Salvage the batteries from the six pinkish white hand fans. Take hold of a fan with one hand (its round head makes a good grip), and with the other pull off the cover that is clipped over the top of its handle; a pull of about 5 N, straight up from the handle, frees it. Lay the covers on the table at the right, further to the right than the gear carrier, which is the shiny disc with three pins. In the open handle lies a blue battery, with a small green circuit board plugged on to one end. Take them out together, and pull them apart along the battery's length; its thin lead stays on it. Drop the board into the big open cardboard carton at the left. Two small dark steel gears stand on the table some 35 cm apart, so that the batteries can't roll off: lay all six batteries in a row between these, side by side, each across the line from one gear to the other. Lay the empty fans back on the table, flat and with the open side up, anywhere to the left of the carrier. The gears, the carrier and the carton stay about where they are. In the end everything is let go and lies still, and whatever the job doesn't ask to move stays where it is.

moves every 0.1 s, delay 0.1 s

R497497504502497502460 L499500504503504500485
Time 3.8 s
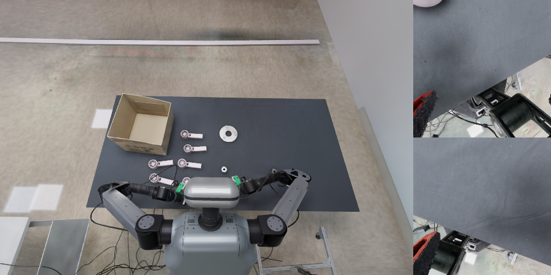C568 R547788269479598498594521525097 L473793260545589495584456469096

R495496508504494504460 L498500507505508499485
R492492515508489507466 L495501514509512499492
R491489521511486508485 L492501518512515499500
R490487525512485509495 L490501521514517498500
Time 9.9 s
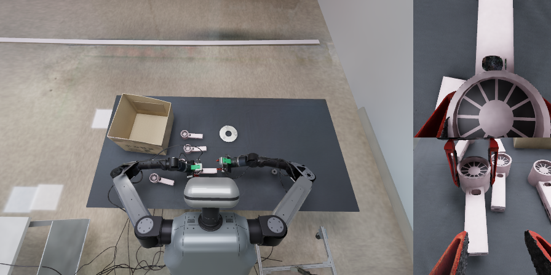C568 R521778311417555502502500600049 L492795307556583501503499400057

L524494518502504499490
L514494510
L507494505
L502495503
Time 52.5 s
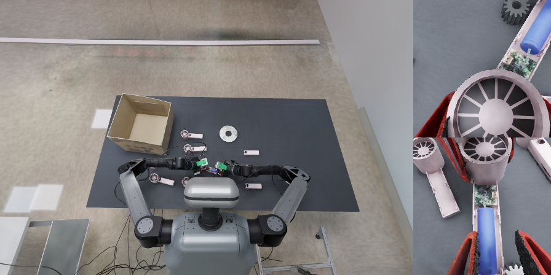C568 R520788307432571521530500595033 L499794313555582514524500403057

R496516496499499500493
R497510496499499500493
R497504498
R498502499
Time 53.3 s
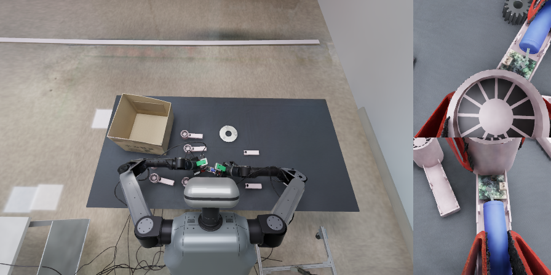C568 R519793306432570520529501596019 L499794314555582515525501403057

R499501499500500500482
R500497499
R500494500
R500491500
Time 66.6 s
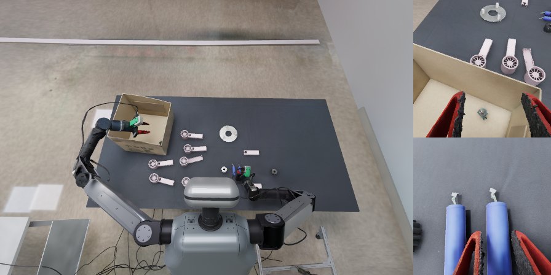C568 R563810309483568572596527497027 L419739358576561520525501403047

L502501500
hold
hold
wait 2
R500489500 L499500488500502501534
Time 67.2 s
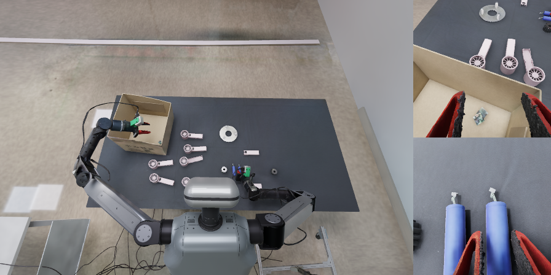C568 R563810309483568572596527497027 L420740358576561519524500403047

R500478500 L499500476500503502534
R498469500502492500500 L495499458500505504520
R499465502504485499500 L489497445501506505500
R500466502505480499500 L486497437501506505500
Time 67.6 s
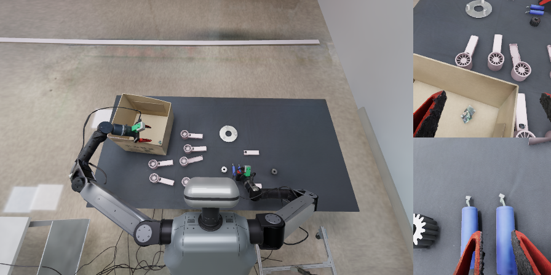C568 R561803308478567571596527503027 L422741347576564513516500401081

R497467503506477499500 L484500432501507505500
R492470503506477498522 L484512434501507506500
R487472504507477498522 L484522437501507506500
R479477504507476500511 L484538445500507506500
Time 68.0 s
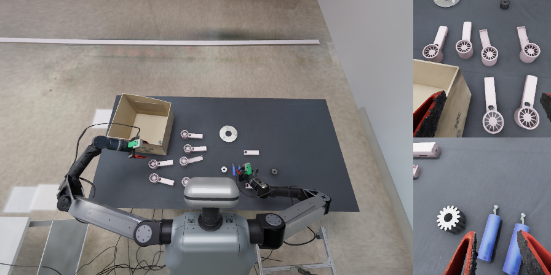C568 R557792308457563565590524537042 L419743322571570504504502400081

R475482505506476500500 L485551452499507506500
R473488506506476499500 L487561464498507506500
R470490506506476500500 L489567472497507505500
R467491505506476500500 L491568478497507505500
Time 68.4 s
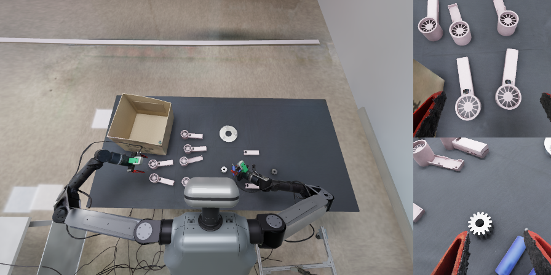C568 R547786308437559550571518569048 L414763307565576497491504401081

R467491505506476500500 L492568480497507505500
R466490505506476501500 L495559484497507505500
R466490506506476501500 L497552486497506504500
R467491505505477501500 L499539490498505503500
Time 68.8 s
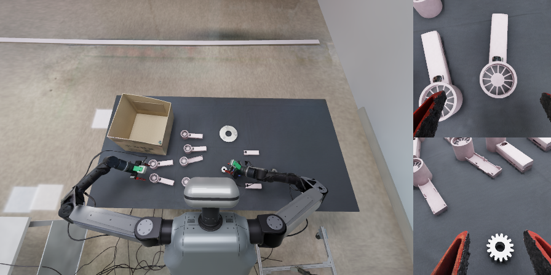C568 R535784309423557529542510590048 L410786301558581490480502402081

R467491505505478501500 L498530492498504502500
R471491504504481501500 L499516496
R475492504503483501500 L500507499
R481494503503487500500
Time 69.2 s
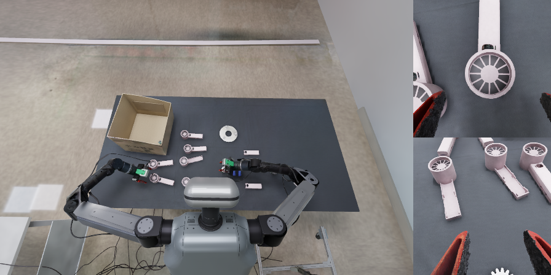C568 R524782310417555509513503599048 L410795298556582485476499403081

R485495503502491500500
R491496501502495500500
R496497502
R499498501
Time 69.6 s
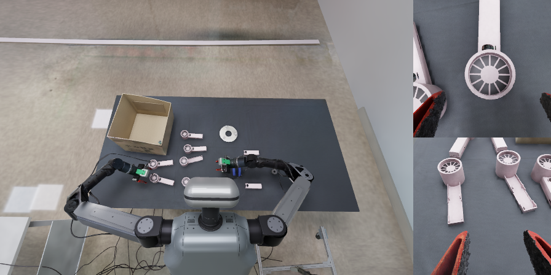C568 R520781311417556501502501600048 L410796298556582485476499403081

R500498501
R499498501
R499498501
R500498501
hold
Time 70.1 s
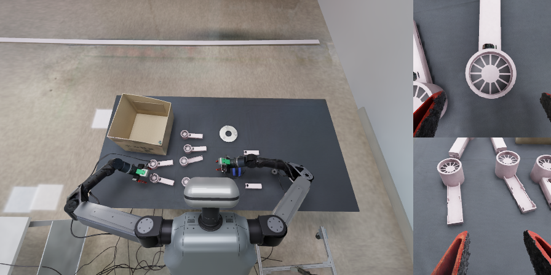C568 R520781311417556501502501600048 L410796298556582486476499403081

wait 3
L509508498
L518516496
L525527493
L527533491
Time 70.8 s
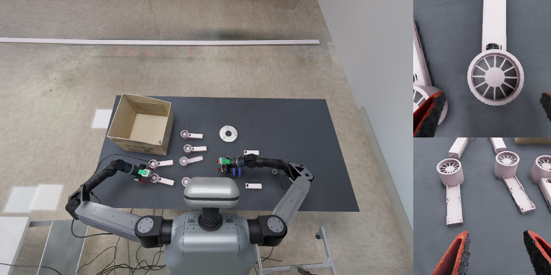C568 R520781311417556501502500600048 L412800299555583488477501403081

L521530491
L515524492
L508513496
L503505497
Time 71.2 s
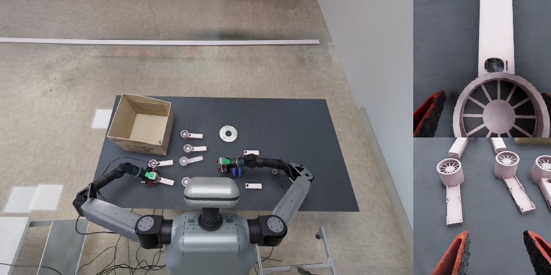C568 R520781311417556501502500600048 L419810296556582486476500403081

L501501499500500500460
L500500500500500500460
L501500499500500500460
L501500499500500500460
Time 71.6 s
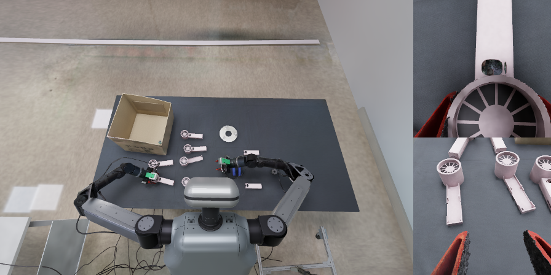C568 R520781311417556501502500600048 L420811296556582486476500403057

L500500500500500500460
L500500500500500500460
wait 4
L500490500
L500480500
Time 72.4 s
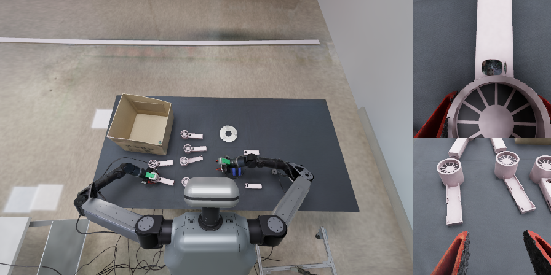C568 R520781311417556501502500600048 L420811296555582486476500403057

L504461502
L507446505501498500490
L528455512502497500490
L548469518503496500490
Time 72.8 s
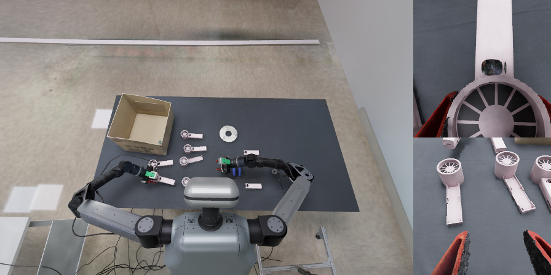C568 R520781311417556501502500600048 L424796296555583486480497402057

L566484518503497499490
L574491518503498498490
L576495516502500497490
L578496515501500497490
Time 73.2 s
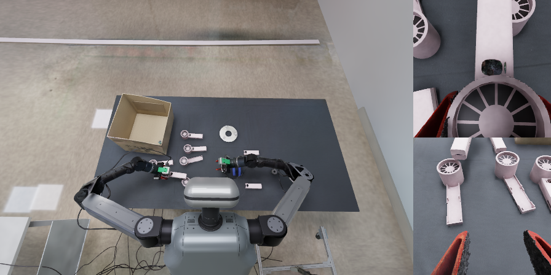C568 R520781311417556501502500600048 L445794302554584492488499401057

L579496515501499498490
L580495514502500497490
L579494512502501497490
L577495511501500498490
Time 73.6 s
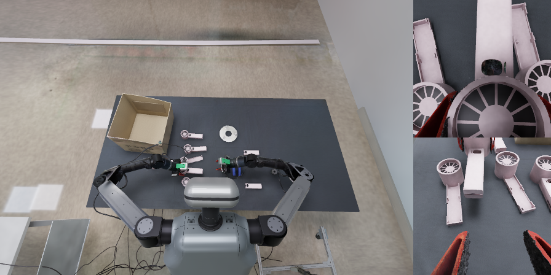C568 R520781311417556501502500600048 L472795308555583496496499400057

L567495511501500498490
L559495510502501498490
L544496507501500499490
L535496505
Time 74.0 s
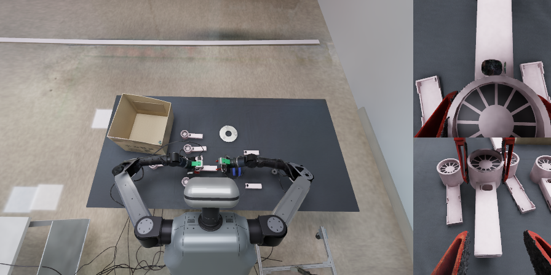C568 R520781311417556501502500600048 L496794311557582499499499400058

L520496504
L509496503
L502497503
L501497503
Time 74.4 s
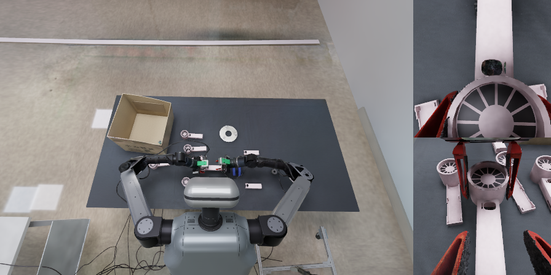C568 R520781311417556501502500600048 L501794312557582498498499400058

L501497503
L501497502
L501498502
hold
hold
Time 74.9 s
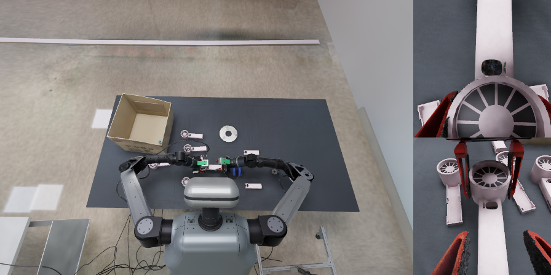C568 R520781311417556501502500600048 L501794312557582499498500400058

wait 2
R498512499
R496523499
R496528498
R495526497
R497518498
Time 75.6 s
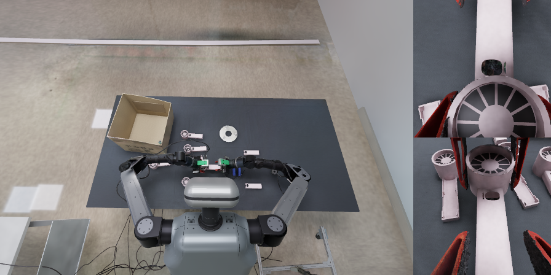C568 R519788312417556502502500600048 L501794312557582499498500400058

R497512498
R498506499
R499503500
R499501500500499500460
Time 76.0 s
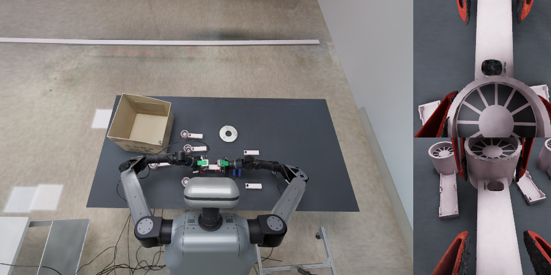C568 R519792311417556501502500600048 L501794312557582499498500400058

R499501500500499500460
R498500500500500501468
R499500500500500501469
R499500500500500500469
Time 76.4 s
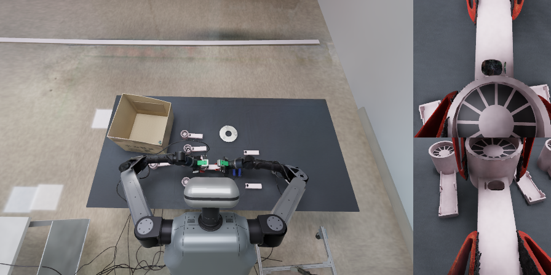C568 R519792311417556501501500600032 L501794313557582499498500400058

R499500500500500500469
R499498500505500500490
R499496499509500500490
R500494498511500501490
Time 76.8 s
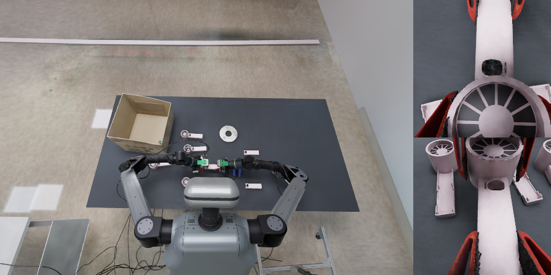C568 R518792312418556504502495600032 L501794313557582499498500400058

R500493497512500501490
R500491497507500501490
R500489497
R501487498
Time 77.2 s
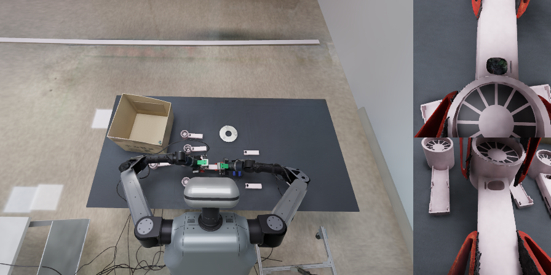C568 R519791311418556511502483599032 L501794313557582499498500400058

R501484499
R504480500
R508478500
R507485501
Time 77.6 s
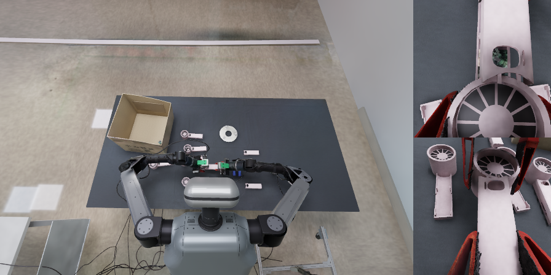C568 R519785310417555510501484599032 L501794313557582499498500400058

R505494502
R503499500
R502499500
R502499500
R502499500
hold
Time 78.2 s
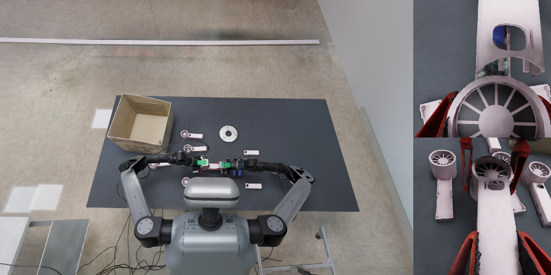C568 R520782311417555511501483599032 L501794313557582499498500400058

hold
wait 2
R512500500
R523500499
R541503494
